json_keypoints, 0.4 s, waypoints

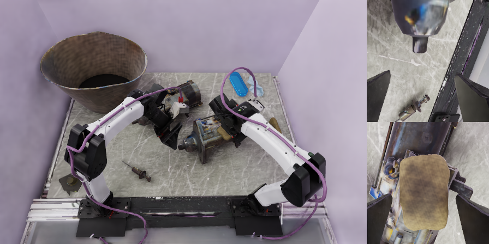R 283 -204 185, 51 -38 -77, -74 -64 -18, 88. L 236 37 155, -20 -65 -73, -81 -32 50, 88. Camera -165 20 960, 52 -3 -86, -1 -100 3
{"right": {"points": [220.9, -157.8, 277.5, 322.8, -169.2, 195.0, 242.6, -238.7, 176.0]}, "left": {"points": [260.5, 115.1, 242.8, 193.1, 20.1, 181.7, 279.8, 54.2, 127.9]}}

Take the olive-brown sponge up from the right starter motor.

{"right": {"points": [220.9, -157.8, 277.5, 322.9, -169.0, 195.1, 242.4, -238.8, 175.9]}, "left": {"points": [262.7, 113.1, 234.7, 194.5, 15.4, 179.0, 279.6, 48.3, 121.4]}}
